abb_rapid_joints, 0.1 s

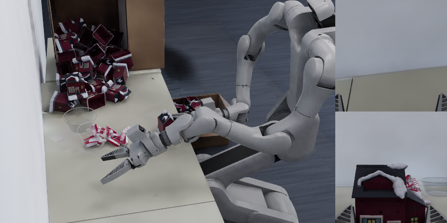R joints -60 -48 -100 -88 26 52 -63, 247 -120 65, 97 23 3, 23 -97 -3, 90. L joints 69 1 1 -101 0 55 1, 503 241 137, 88 3 -48, 1 -100 -3, 119. Base. Camera 388 1670 1333, -6 -83 -56, -100 8 0
T_ROB_R: MoveAbsJ [-59.8,-48.1,-99.6,-87.6,25.7,51.9,-63.4], vmax, fine, tool0;
T_ROB_R: g_MoveTo 90.3;
T_ROB_L: MoveAbsJ [68.5,1.1,0.6,-101.3,0.3,55.4,1.1], vmax, fine, tool0;
T_ROB_L: g_MoveTo 119.0;
Set_base [0.0,0.0,0.0];

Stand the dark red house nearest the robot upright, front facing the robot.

T_ROB_R: MoveAbsJ [-64.1,-48.1,-94.1,-88.2,25.0,48.8,-61.7], vmax, fine, tool0;
T_ROB_R: g_MoveTo 84.8;
Set_base [-0.2,-0.1,0.0];
